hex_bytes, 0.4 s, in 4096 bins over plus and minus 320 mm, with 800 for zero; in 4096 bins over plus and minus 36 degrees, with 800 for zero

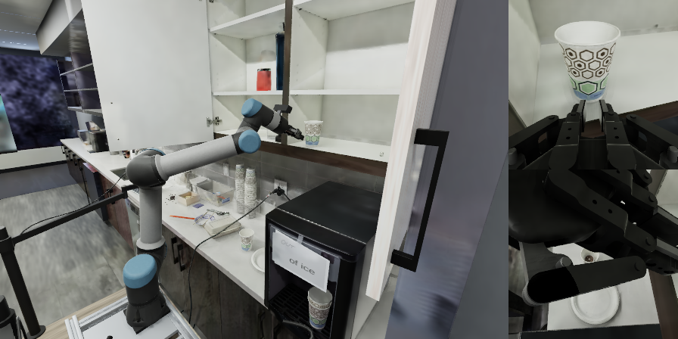R 201 175 1075, 76 46 46, 52 0 -86, 17. Camera 890, 0 29 96, 100 0 0

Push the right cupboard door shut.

7D48017CB7C1806831FFC
